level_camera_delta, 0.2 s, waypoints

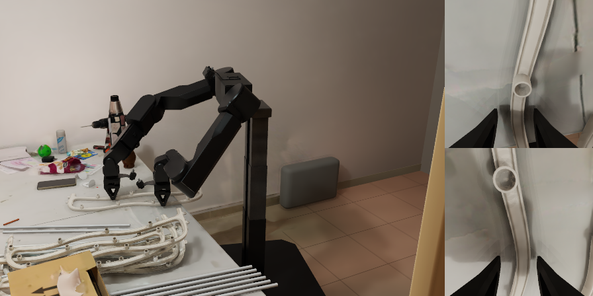R -480 890 1830, -1 100 0, 19 0 -98, 38. L -253 890 1769, 1 100 0, -14 0 99, 39. Base. Camera 910, 0 34 94, 100 0 0

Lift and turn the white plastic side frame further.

R503488508501507499517 L492474501501507503517 B500500500
